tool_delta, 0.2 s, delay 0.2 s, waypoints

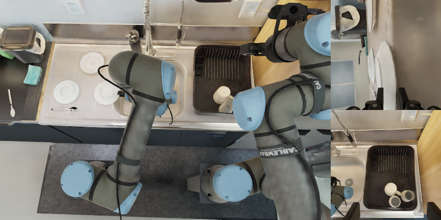R 284 606 385, 0 89 46, 100 1 -3, 88. L -260 1192 490, -96 24 17, 24 97 -4, 23. Camera 1204, -1 95 31, 100 1 0

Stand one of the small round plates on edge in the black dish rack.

L499500505500500500501
